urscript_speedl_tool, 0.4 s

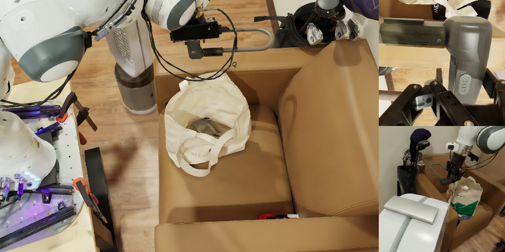R 6 925 798, 7 99 14, -99 8 -6, 54. Camera 1112, -1 89 46, 100 1 0

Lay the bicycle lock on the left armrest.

speedl(in_tool([-0.054, 0.007, 0.105, 0.01, -0.01, -0.01]), a=5)
rq_move(214)
